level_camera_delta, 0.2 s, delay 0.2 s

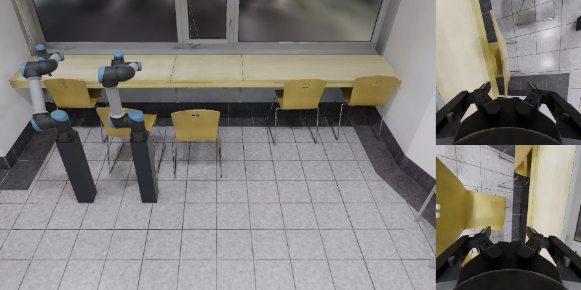R -838 1533 2807, -10 90 43, -3 -44 90, 85. L -1562 1615 3016, 0 97 26, -15 25 -96, 85. Camera 1819, 0 64 77, 100 0 0

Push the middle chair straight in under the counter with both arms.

R585558347486502490500 L500500500500500500500
